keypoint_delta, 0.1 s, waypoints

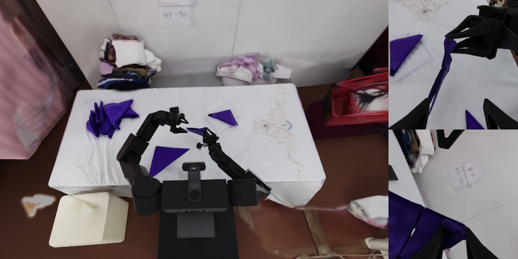R 48 1131 593, -37 -12 92, 39 -92 4, 25. L -72 1097 596, 80 59 -7, -8 0 -100, 60. Camera 1343, -2 88 47, 100 2 0

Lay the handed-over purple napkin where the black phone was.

R506485496478482486472493485 L503497503501499505500499496
